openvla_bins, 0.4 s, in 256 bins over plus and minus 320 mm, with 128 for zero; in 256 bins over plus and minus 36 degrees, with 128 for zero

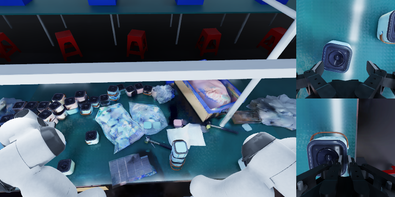R 686 447 954, -1 65 76, 3 76 -65, 9. L -664 294 1023, -1 65 76, 18 74 -64, 85. Camera 1114, 1 -65 -76

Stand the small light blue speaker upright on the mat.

128 130 131 128 128 128 0 128 128 128 128 128 128 255
